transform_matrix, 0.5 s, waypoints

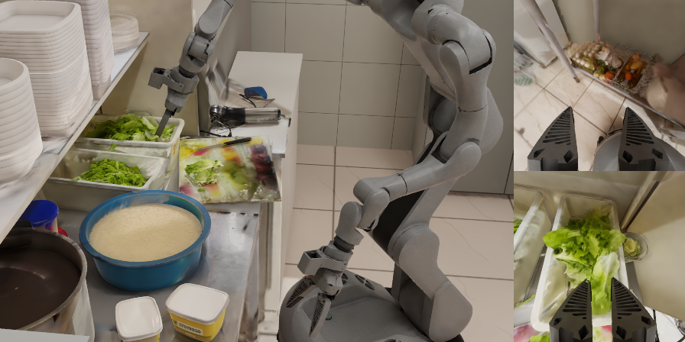R 605 -445 108, 30 -34 -89, -52 -84 14, 47. L 436 241 -191, 48 2 -88, 2 -100 -1, 119. Base. Camera 1091 1435 1101, -34 -78 -52, -92 40 0
right matrix: 0.797 -0.523 0.301 0.605 -0.425 -0.841 -0.335 -0.445 0.428 0.139 -0.893 0.108; gripper: 0.047
left matrix: 0.877 0.023 0.480 0.436 0.014 -1.000 0.024 0.241 0.481 -0.015 -0.877 -0.191; gripper: 0.119
base: 0.000 0.000 0.000

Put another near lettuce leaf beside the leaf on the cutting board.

right matrix: 0.804 -0.503 0.317 0.601 -0.423 -0.858 -0.291 -0.434 0.418 0.101 -0.903 0.185; gripper: 0.046
left matrix: 0.877 0.023 0.480 0.436 0.014 -1.000 0.024 0.241 0.480 -0.015 -0.877 -0.191
